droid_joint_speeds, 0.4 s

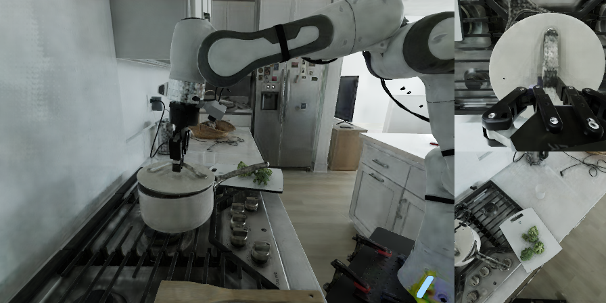R joints 28 21 13 -87 -4 115 -3, 543 442 199, 9 9 -99, -68 73 1, 22. Camera 51 754 421, 67 -68 -30, -70 -71 2

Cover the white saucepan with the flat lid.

[0.03, 0.12, -0.01, 0.19, -0.02, -0.20, 0.00, 1.00]
